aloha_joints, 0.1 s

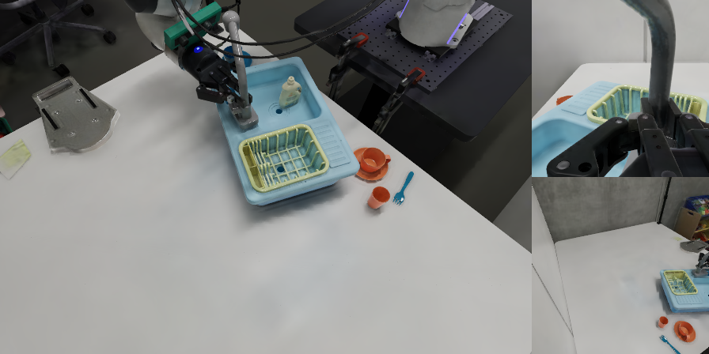R joints -39 70 3 -69 53 71 37, 550 -122 178, -5 99 -10, 100 5 -2, 18. Camera 818 228 657, -32 -33 -89, -73 68 1
[-0.676, 1.214, 0.045, -1.207, 0.918, 1.234, 0.637, 0.21]

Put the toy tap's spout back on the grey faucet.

[-0.682, 1.235, 0.065, -1.178, 0.956, 1.229, 0.655, 0.00]
